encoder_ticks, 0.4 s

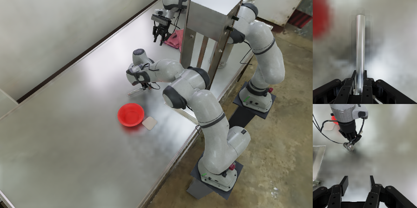R joints 24 40 -36 -78 58 100 -112, 718 -183 244, 3 57 -82, 100 -5 0, 50. L joints -13 45 -7 -88 6 132 -82, 664 76 40, -1 0 -100, 86 -52 0, 17. Camera 86 706 1198, 31 -42 -85, -81 -58 -1
2320,2500,1639,1158,2706,3183,779,50,1901,2564,1965,1049,2120,3546,1116,17

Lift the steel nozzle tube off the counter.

2320,2500,1639,1158,2706,3183,779,50,1895,2585,1969,1070,2119,3547,1105,0
